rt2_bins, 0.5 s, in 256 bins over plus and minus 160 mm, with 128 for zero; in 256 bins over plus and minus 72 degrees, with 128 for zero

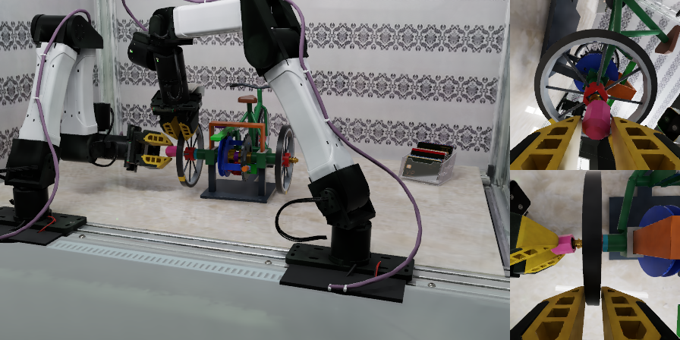R 228 92 146, 36 3 -93, 8 -100 0, 12. L 271 149 95, 14 -99 -3, 38 2 92, 24. Camera -865 -412 398, 92 29 -27, 30 -95 1

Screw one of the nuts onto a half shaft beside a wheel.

0 128 128 128 128 128 128 255 127 129 129 128 128 128 197
